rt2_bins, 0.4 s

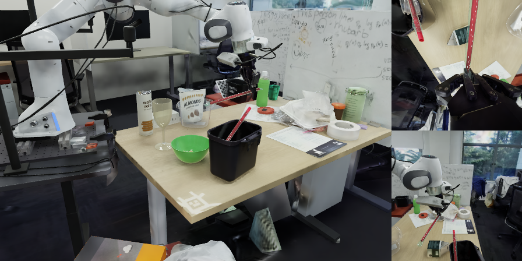R 788 -172 240, 28 2 -96, -4 100 1, 11. Camera 189 -1250 561, 29 88 -39, 95 -31 0

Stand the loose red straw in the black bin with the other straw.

0 120 94 139 128 117 142 225
